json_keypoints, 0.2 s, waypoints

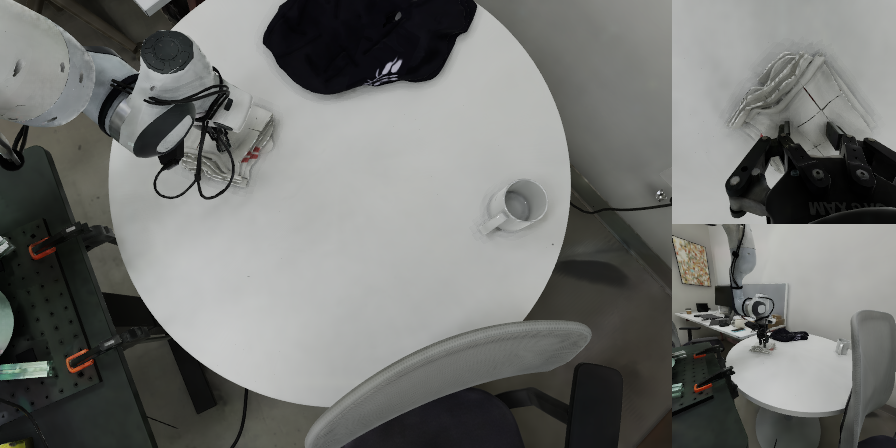R 486 194 29, 0 1 -100, -3 100 1, 51. Camera 547 -225 1065, 7 16 -99, 92 -39 0
{"arm": {"points": [485.6, 192.9, 148.7, 487.3, 158.3, 28.4, 485.0, 229.0, 28.9]}}

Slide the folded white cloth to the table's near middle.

{"arm": {"points": [486.1, 121.2, 150.5, 485.7, 86.2, 30.5, 485.7, 155.9, 30.5]}}
